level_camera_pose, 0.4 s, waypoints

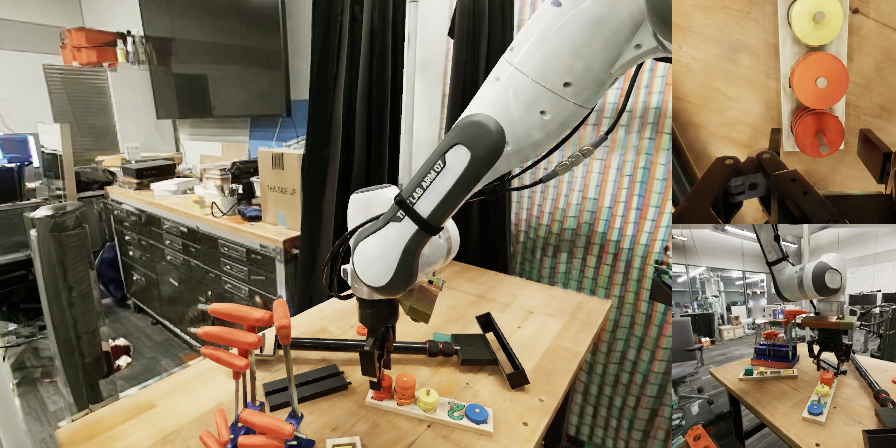R 79 447 590, 8 100 -3, -39 0 -92, 54. Camera 497, 0 26 96, 100 1 0
R520612397508600497461500408054

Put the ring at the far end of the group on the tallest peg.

R519603399508600496462499407056
